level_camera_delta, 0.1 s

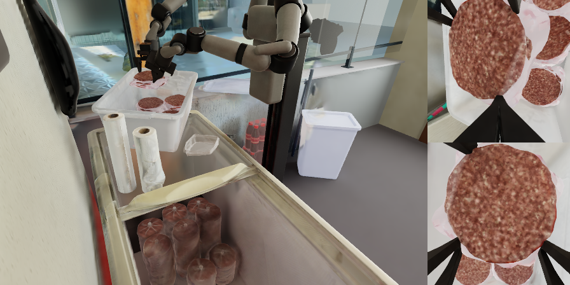R -265 281 1048, -1 91 -42, -100 -3 -3, 90. L -228 275 941, -47 82 33, 88 48 6, 0. Base. Camera 538, 0 51 86, 100 0 0

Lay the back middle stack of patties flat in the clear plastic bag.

R526501487499499499499 L527499487499500499500 B500500500
